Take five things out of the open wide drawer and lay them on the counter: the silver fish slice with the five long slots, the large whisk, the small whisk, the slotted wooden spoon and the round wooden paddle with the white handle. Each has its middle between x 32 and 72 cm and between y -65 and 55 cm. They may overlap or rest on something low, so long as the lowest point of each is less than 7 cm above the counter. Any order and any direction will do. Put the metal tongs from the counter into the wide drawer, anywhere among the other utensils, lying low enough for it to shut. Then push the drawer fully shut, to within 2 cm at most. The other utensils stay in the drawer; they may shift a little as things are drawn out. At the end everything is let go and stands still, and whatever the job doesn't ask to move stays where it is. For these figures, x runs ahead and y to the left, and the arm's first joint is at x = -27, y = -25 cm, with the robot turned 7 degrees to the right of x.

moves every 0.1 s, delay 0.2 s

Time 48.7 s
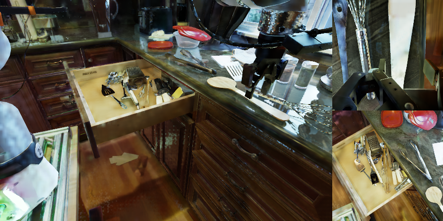C533 R564561370500600500410500456056e457455336

R475477570500497500500
R470492582
R470501586499498500500
R471504586499498500500
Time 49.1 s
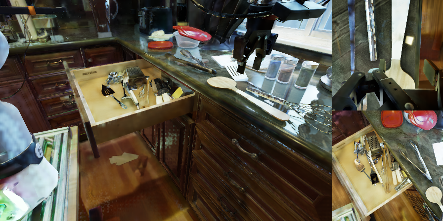C533 R554550391500600501412500453056e451452339

R474504586
R477504585500498500500
R479505585
R483506580499499500500
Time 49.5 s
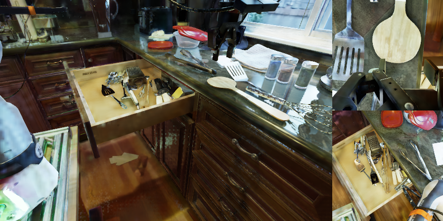C533 R543550414500600501413501450056e450453345

R485507575499499500500
R490507565
R493507557
R498507544
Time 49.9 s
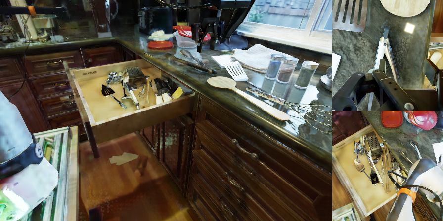C533 R534550435501600500415501448056e451456352

R502507535500500501500
R505506525
R507506519
R507506514
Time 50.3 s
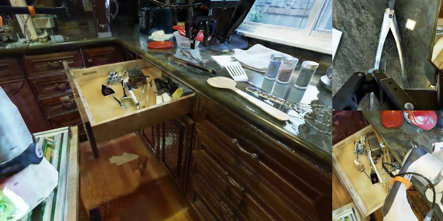C533 R531550445500600500415500448056e452460356

R507506511
R506506510
R505506510
R505506510
